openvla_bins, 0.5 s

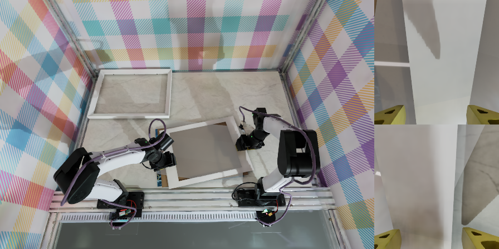R 276 117 997, -25 53 81, 95 -5 32, 45. L -92 190 957, 28 44 85, 94 -32 -15, 47. Camera 951, -2 -50 -87

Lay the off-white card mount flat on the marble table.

125 130 130 128 128 128 122 130 128 130 128 127 128 129
